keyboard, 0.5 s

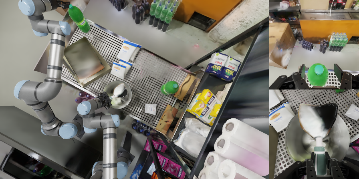R -209 1112 16, 31 93 19, 52 0 -85, 30. L -495 924 698, 28 71 64, 92 0 -40, 74. Camera 1333, -1 100 8, 100 1 0

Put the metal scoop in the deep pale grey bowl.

R> d5 f20 w3 k8 j13 x30
